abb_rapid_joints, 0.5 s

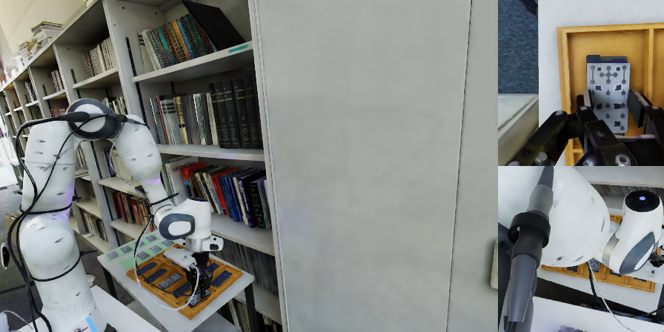R joints -17 17 -12 -152 2 158 -20, 302 -192 -4, -21 3 -98, 17 99 -1, 42. Camera -245 -837 643, 81 53 -25, 52 -84 -12
MoveAbsJ [-16.9,17.1,-11.6,-152.3,1.9,158.1,-19.9], vmax, fine, tool0;
g_MoveTo 42.4;

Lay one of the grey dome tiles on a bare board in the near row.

MoveAbsJ [-17.8,17.1,-10.9,-153.0,1.9,159.4,-20.7], vmax, fine, tool0;
g_MoveTo 30.1;
